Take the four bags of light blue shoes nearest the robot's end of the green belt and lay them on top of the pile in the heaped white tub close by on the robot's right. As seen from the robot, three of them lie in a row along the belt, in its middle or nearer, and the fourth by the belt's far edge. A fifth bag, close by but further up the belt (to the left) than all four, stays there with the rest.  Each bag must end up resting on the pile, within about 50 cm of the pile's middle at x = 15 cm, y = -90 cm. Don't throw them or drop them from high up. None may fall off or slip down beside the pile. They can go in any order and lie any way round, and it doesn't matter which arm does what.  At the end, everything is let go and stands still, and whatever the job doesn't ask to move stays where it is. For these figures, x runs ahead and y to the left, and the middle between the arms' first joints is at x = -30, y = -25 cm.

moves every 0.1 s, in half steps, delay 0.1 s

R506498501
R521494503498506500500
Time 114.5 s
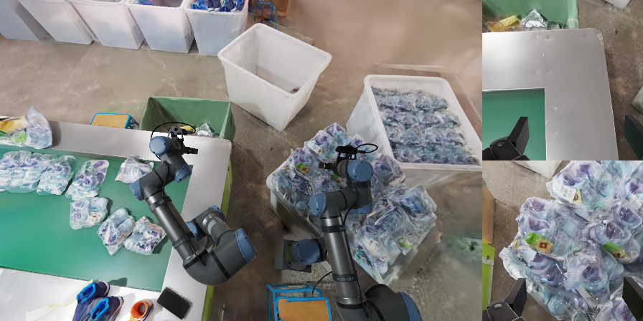C561 R610742373507587549599501484088 L429747398509588546599498485087

R543486504496512499500
R570480507494518499500
R596476506494524499500
R617474503492528501500
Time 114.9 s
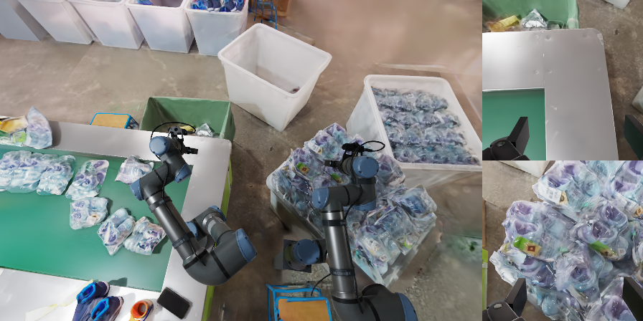C561 R619740374511588546597500476088 L429747398509588546599498485087

R636472494490532501500
R657474485488536502500
R676476471488538504500
R690480455490540503500
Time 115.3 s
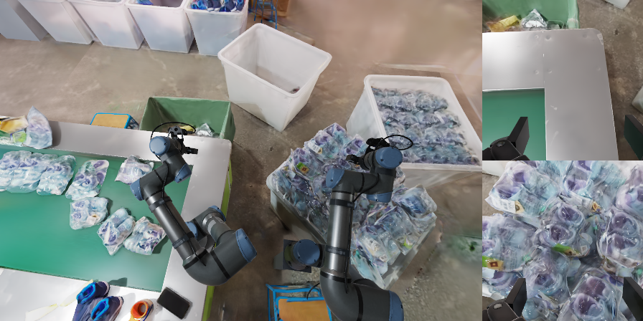C561 R644735373519591537590498457088 L429747398509588546599498485087

R699484433491540505500
R703490415491542507500
R700496395491542509500
R692502378493540509500
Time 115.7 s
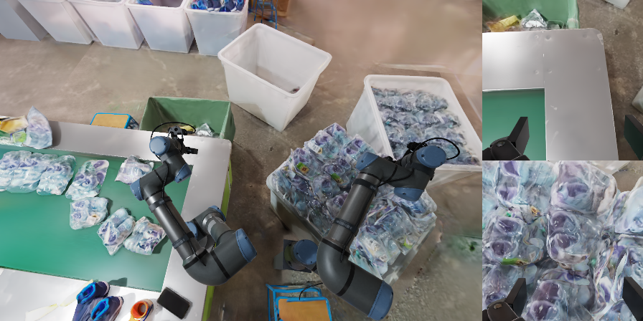C561 R680732360524594526576498435088 L429747398509588546599498485087

R680508363493538507500
R663512357495534509500
R640514356497532508500
R615514366499528506500
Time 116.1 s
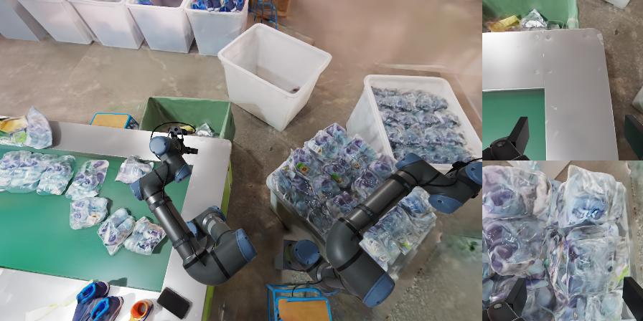C561 R712734336524596516559499419088 L429747398509588546599498485087

R589514381499524504500
R565512409499516504500
R539508442499510504500
R517502476
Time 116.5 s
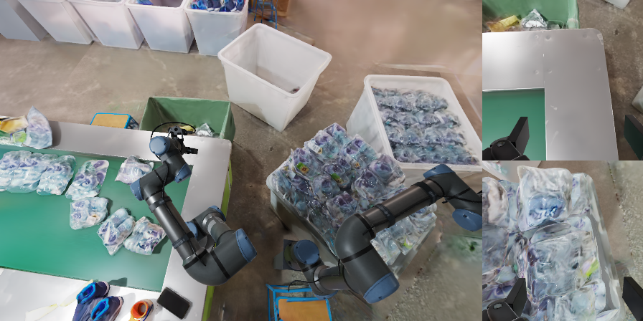C561 R728736315523596512547500412088 L429747398509588546599498485087

R505500493
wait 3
L492502503500498500500
L474508516498490498500
L444518532494480497500
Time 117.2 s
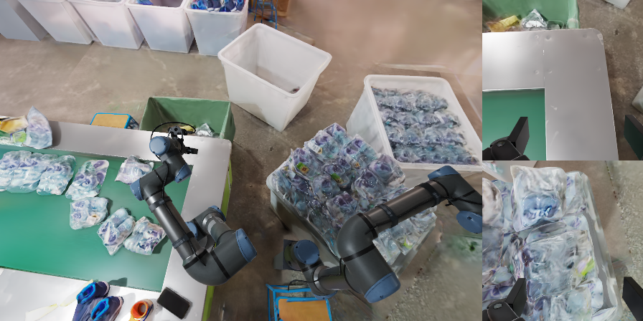C561 R729736314523597512546500411088 L428747398508588546599498486087

L414530548491468495500
L385540560489460495500
L362554567489450495500
L338568572487442494500
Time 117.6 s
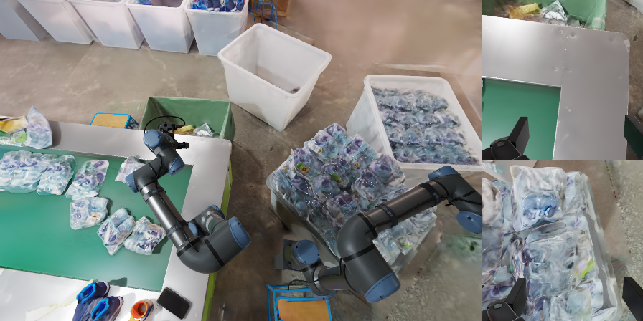C561 R729736314523597512546500411088 L412753407502590543600495506087

L324584570487436494500
L311600565487432496500
L306614556490428497500
L302626544490426497500
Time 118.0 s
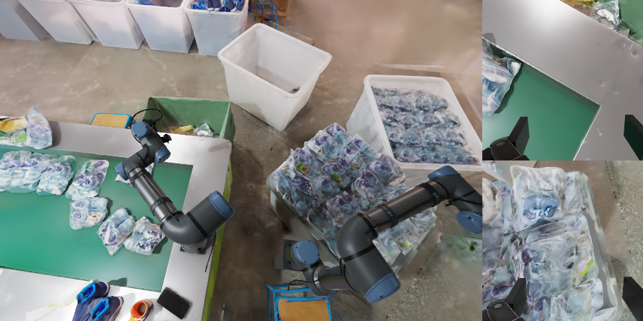C561 R729736314523597512546500411088 L380769419489594533589494545087

L304638532492426497500
L311646521492426499500
L323650507494428503500
L338648495497432504500
